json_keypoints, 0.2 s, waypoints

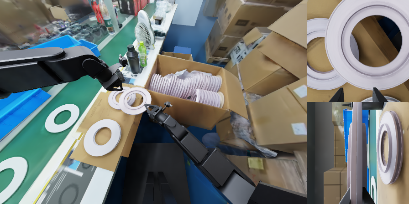R 450 63 95, 66 75 -1, -1 -1 -100, 8. L 490 191 218, 18 -21 -96, -76 -65 0, 28. Base. Camera 218 25 543, 50 0 -87, 0 -100 0
{"right": {"points": [371.0, -26.8, 97.1, 450.4, 63.5, 109.4, 450.0, 63.2, 81.3]}, "left": {"points": [468.5, 216.0, 332.9, 471.9, 175.5, 217.4, 508.5, 206.9, 217.6]}, "base": [0.0, 0.0, 0.000]}

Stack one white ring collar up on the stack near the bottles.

{"right": {"points": [371.4, -26.8, 97.8, 451.1, 63.1, 106.2, 450.9, 62.9, 86.2]}, "left": {"points": [551.8, 175.0, 269.9, 533.7, 153.1, 150.9, 570.4, 183.6, 149.3]}, "base": [0.0, 0.0, -0.002]}
